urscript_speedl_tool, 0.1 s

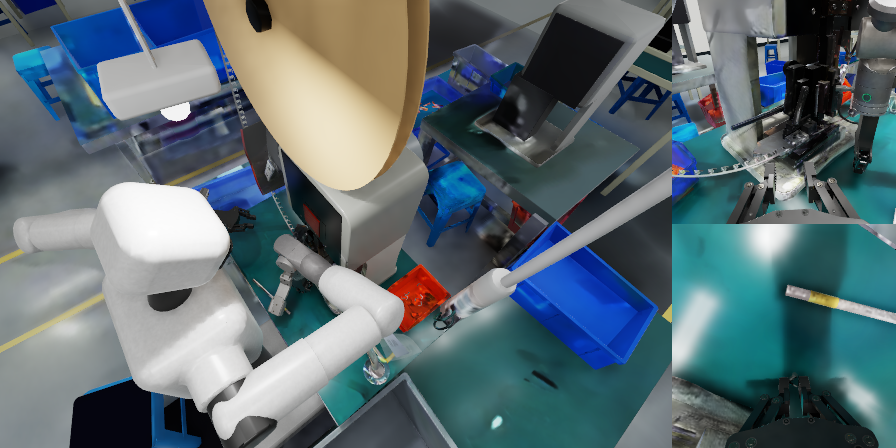R -119 1037 400, 0 100 1, -92 0 39, 10. L -274 870 566, 99 8 -10, -10 -1 -100, 26. Camera 1049, 0 84 54, 100 0 0

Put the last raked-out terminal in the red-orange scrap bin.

speedl(in_tool([0.015, 0.006, -0.004, 0.00, 0.00, -0.04]), a=5) # right
rq_move(200) # right
speedl(in_tool([0.000, 0.000, 0.000, 0.00, 0.00, 0.00]), a=5) # left
rq_move(164) # left
